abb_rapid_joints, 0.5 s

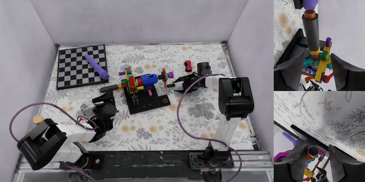R joints 1 111 60 -11 -29 78, 404 -183 39, 40 49 -77, -81 -20 -55, 42. L joints -44 74 13 35 -53 -111, 302 172 122, 95 19 -25, 25 6 97, 55. Camera -181 24 963, 51 2 -86, 0 -100 -2
T_ROB_R: MoveAbsJ [1.2,110.7,59.9,-11.0,-29.1,78.3], vmax, fine, tool0;
T_ROB_R: g_MoveTo 41.7;
T_ROB_L: MoveAbsJ [-44.3,74.0,13.5,35.1,-52.9,-110.9], vmax, fine, tool0;
T_ROB_L: g_MoveTo 54.9;

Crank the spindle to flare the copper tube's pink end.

T_ROB_R: MoveAbsJ [-2.5,111.7,63.9,-14.9,-31.1,74.8], vmax, fine, tool0;
T_ROB_R: g_MoveTo 42.3;
T_ROB_L: g_MoveTo 54.4;
